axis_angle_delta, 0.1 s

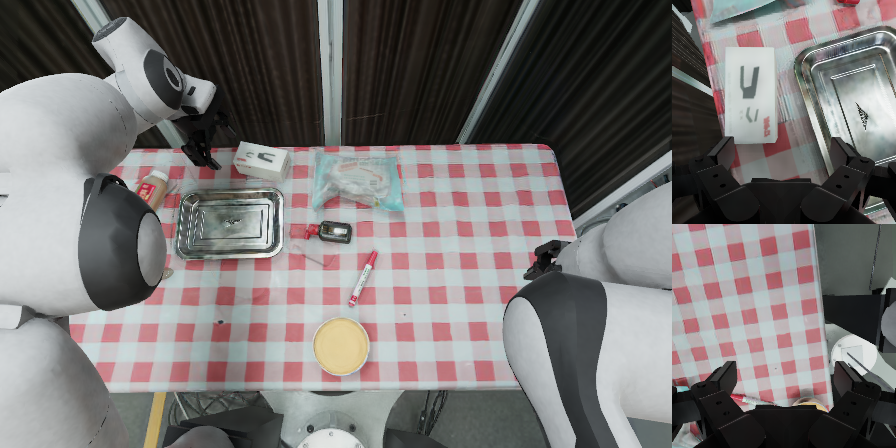R 327 -250 317, -1 -2 -100, -100 1 1, 85. L 641 350 115, -5 -34 -94, -99 12 1, 85. Camera 182 8 884, 38 7 -92, 15 -99 -1

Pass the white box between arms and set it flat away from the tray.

left position: 3.2 -0.8 -1.2; rotation: 0.14 0.33 0.93 0.6
